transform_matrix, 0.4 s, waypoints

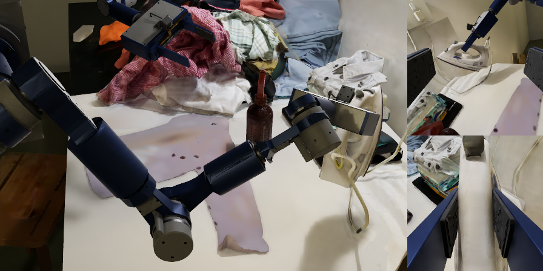R 696 -301 260, 78 42 -46, 46 -89 -3, 26. L 479 -1 345, 41 -90 -13, -86 -34 -38, 86. Camera -62 -1105 842, 39 77 -51, 89 -45 0
right matrix: 0.423 0.462 0.780 0.696 0.186 -0.886 0.424 -0.301 0.887 -0.035 -0.461 0.260; gripper: 0.026
left matrix: -0.297 -0.863 0.408 0.479 -0.266 -0.335 -0.904 -0.001 0.917 -0.377 -0.130 0.345; gripper: 0.086

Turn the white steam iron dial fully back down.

right matrix: 0.333 0.419 0.845 0.667 0.107 -0.907 0.407 -0.302 0.937 -0.046 -0.347 0.167; gripper: 0.015
